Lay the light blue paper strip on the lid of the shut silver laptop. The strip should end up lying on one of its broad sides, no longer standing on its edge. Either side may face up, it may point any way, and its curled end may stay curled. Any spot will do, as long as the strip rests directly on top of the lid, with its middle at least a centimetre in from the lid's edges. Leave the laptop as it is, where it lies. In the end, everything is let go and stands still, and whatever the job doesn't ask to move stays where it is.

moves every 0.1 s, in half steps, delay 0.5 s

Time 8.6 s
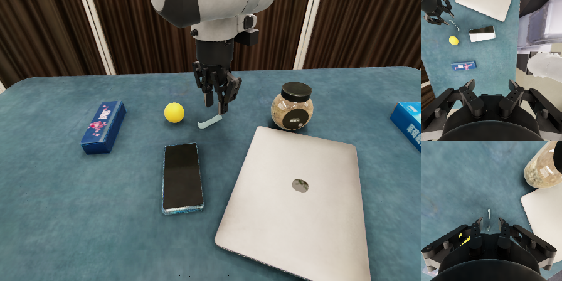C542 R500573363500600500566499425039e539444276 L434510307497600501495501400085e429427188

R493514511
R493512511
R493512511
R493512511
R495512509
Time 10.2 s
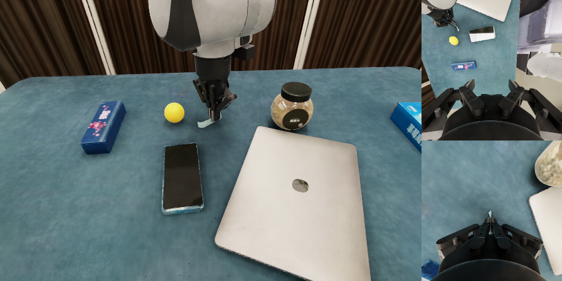C542 R499581364500600500566500425002e538447279 L434510307497600501495501400085e429427188

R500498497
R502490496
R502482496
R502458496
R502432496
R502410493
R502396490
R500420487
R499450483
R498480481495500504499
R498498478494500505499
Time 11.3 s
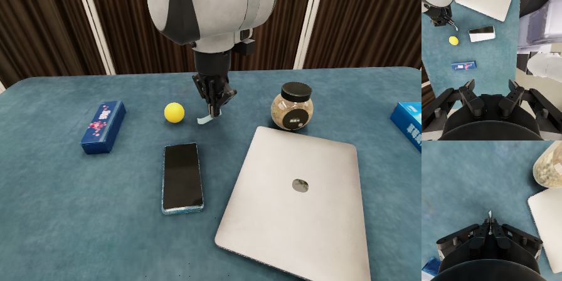C542 R499575365501600501566500425002e538445277 L434510307497600501495501400085e429427188

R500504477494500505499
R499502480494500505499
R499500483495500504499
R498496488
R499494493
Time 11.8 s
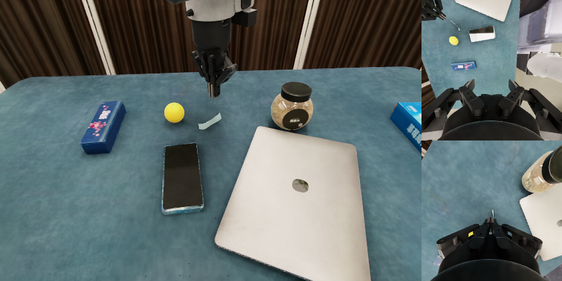C542 R499565366502600502567501425001e539441273 L434510307497600501495501400085e429427188

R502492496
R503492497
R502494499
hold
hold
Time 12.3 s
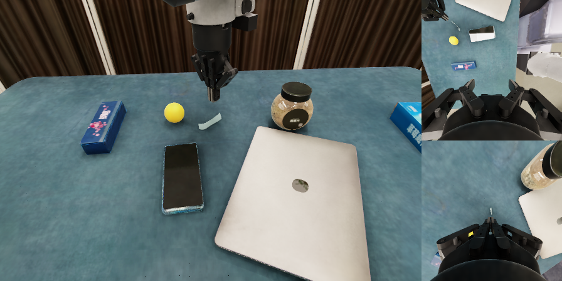C542 R499566364500600500566500425001e540440273 L434510307497600501495501400085e429427188

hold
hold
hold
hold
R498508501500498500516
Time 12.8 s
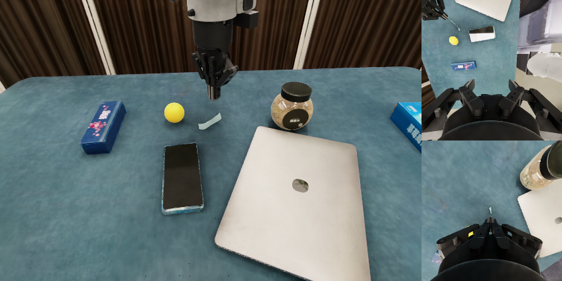C542 R499565364500600500567500425001e540440272 L434510307497600501495501400085e429427188

R498514501500496500516
R498518501500496500516
R498522501500494500519
R498526504501494502515
R498528507501494502514
R496530508501494502500
R496532511504494502500
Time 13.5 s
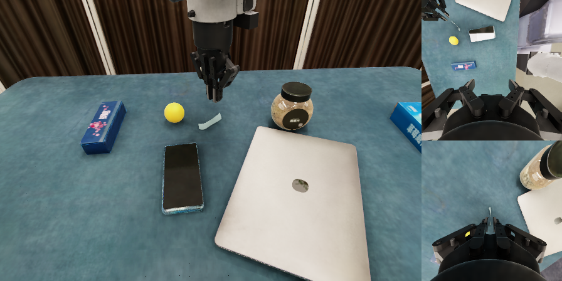C542 R499566363500600499567499426017e540440272 L434510307497600501495501400085e429427188

R496532514504494502500
R496532514504494502500
R496532514504494502500
R497532515504494502500
R497532515506494501500
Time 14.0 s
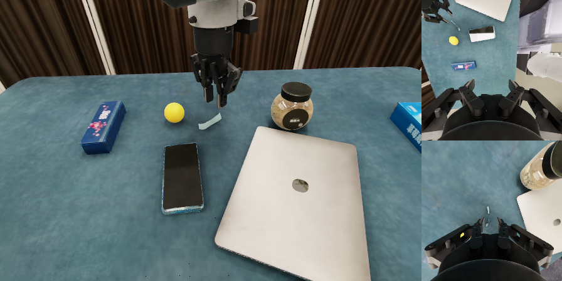C542 R500568361501600498570498429032e540440273 L434510307497600501495501400085e429427188

R497532515506496501500
R498532517
R498532517
R498532517
R499530518
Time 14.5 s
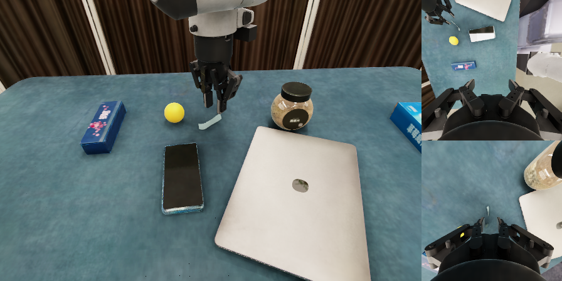C542 R499571361500600498572498431032e540442274 L434510307497600501495501400085e429427188

R499532518
R499532518
R501532520
R501532520506498498500
R501532520506498498500
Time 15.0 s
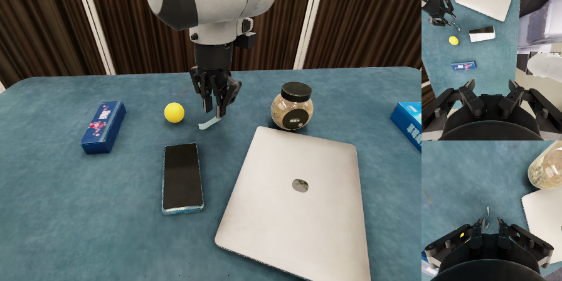C542 R499575361500600497572499431032e539443275 L434510307497600501495501400085e429427188

R502532522506498498500
R502532522506498498500
R503532523506498498500
R503532523506498498500
R503532526507498497500
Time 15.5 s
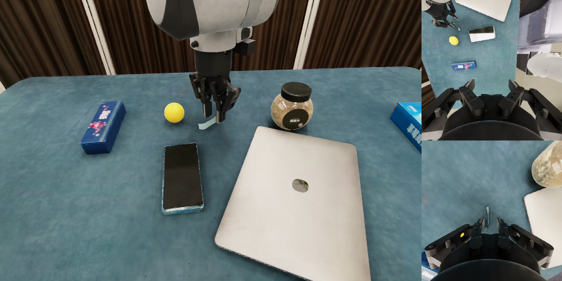C542 R499578360499600497572499431032e539445277 L434510307497600501495501400085e429427188

R503532526507498497500
R504532527507498497500
R504532527507498497500
R504532527507498497500
R503534526507498497500
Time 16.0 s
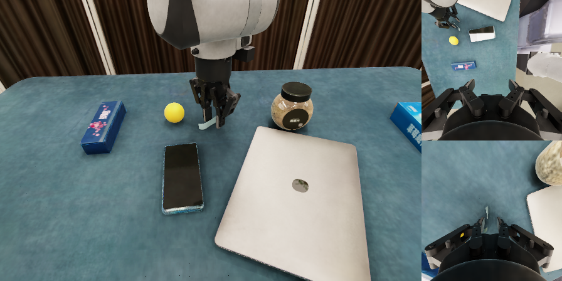C542 R498581360499600497572499431032e539446278 L434510307497600501495501400085e429427188

R500500500500500500500
hold
hold
hold
R500494500
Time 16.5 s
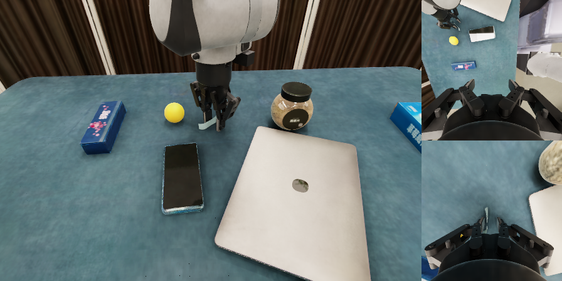C542 R499583360498600497572499431032e539447279 L434510307497600501495501400085e429427188

R501490502
R503486500
R503484500
R503488500
R503492500
R504494499
R504498499
